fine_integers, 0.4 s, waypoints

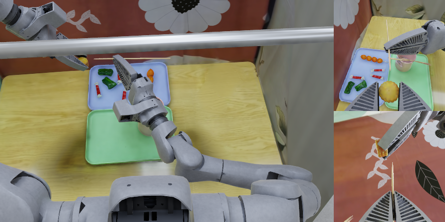R 585 107 284, 86 48 16, -4 -25 97, 2. L 569 211 297, 9 -57 -82, -99 -16 0, 38. Camera -236 -16 1149, 58 -2 -81, -4 -100 0
58505,10725,28354,10096,13801,18189,206,56927,21077,29694,20408,-17282,6421,3841

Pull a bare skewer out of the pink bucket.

58427,10808,28726,9517,15190,16099,0,56921,21057,29715,20409,-17287,6415,2634
